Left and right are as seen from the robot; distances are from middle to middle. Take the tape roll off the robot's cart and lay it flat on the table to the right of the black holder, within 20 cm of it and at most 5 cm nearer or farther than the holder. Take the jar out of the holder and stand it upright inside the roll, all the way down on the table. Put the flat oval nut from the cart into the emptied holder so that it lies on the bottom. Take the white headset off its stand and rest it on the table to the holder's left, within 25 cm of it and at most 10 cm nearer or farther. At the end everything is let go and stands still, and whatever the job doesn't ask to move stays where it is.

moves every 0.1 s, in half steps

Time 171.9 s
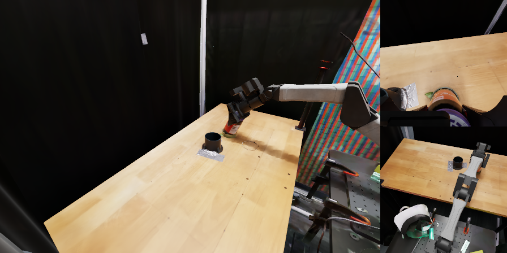C529 R557597432447566553571500570066

R528508471486500485490
R528508471486500485490
R527510473486500485490
R527512475488500486490
R524510476487500488490
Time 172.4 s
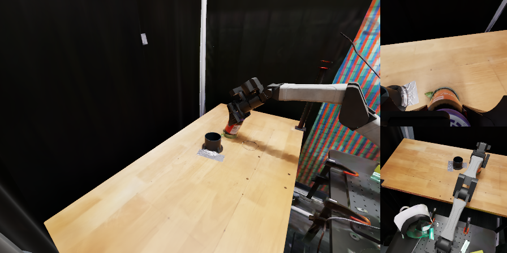C529 R557597431448568552571500570066

R524510476487500488490
R524510476487500488490
R525510474489500488490
R525510474489500488490
R524510476489500488490
R524510476489500488490
R524510476489500488490
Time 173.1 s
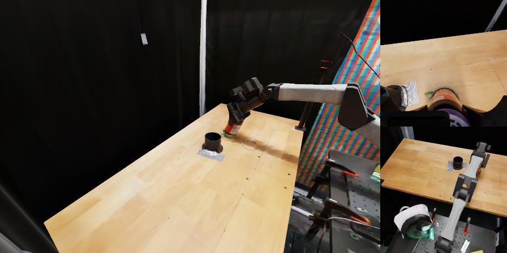C529 R557597431449569552571500570066

R524510476489500488490
R524510478489500488490
R520510483492500491490
R515510486494500494490
R512508489495500494490
